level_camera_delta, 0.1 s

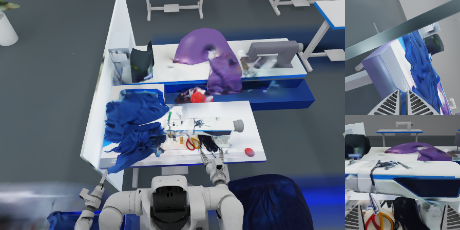R 213 1185 493, -4 37 93, 100 0 5, 119. L -493 1392 421, 16 23 96, 38 -91 15, 8. Camera 1415, -2 84 54, 100 2 0

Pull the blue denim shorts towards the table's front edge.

R500500500 L491504492505498487492
